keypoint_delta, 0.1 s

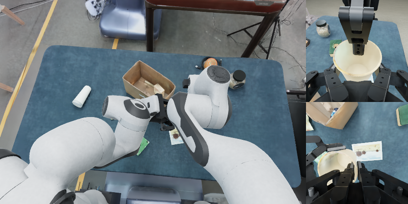R 147 848 317, -13 99 0, 99 13 3, 6. L 111 871 316, 82 57 10, 12 0 -99, 63. Camera 1087, 1 92 40, 100 -1 0

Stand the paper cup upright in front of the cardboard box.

R500500500495499500504500500 L500499500498500505499500496
